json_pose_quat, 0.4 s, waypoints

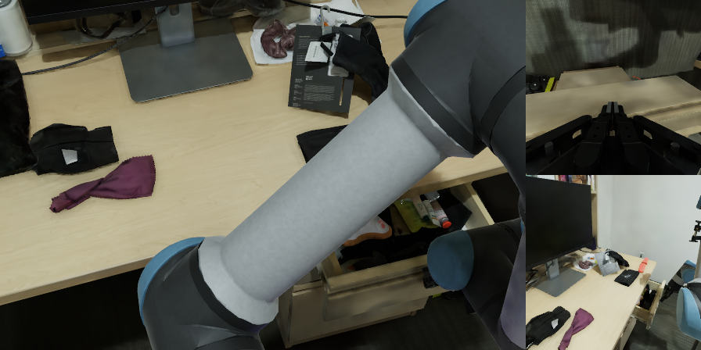R 245 -426 -134, 35 22 -91, 4 97 25, 1. Camera -194 32 851, 60 -19 -78, -30 -95 0
{"arm": {"position": [0.245, -0.426, -0.134], "rotation": [0.174, 0.044, 0.977, 0.119], "gripper": 0.001}}

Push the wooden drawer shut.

{"arm": {"position": [0.273, -0.426, -0.139], "rotation": [0.209, 0.051, 0.967, 0.135], "gripper": 0.000}}
